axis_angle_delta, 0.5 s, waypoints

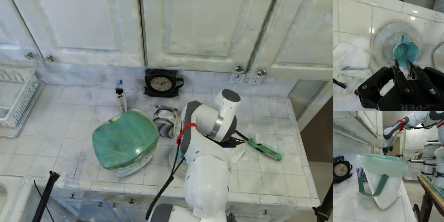R 600 -27 154, -7 18 -98, -26 95 20, 25. Camera 62 32 1136, 57 10 -81, 18 -98 0

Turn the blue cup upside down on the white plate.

position: 0.0 0.3 -8.7; rotation: 0.10 -0.19 -0.98 3.9; gripper: 2.5
